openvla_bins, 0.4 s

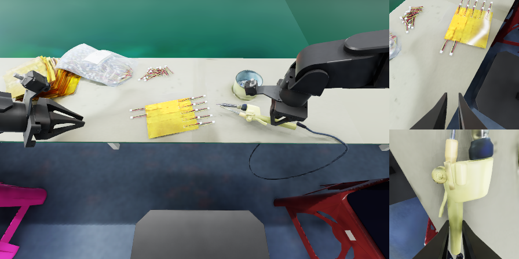R 215 -26 460, -1 51 86, 32 -82 48, 17. L -275 -20 408, 61 3 79, 51 75 -42, 15. Base. Camera 426, 0 -50 -86

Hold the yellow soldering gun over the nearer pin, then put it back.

133 127 134 131 126 130 0 128 128 128 128 128 128 37 128 128 128
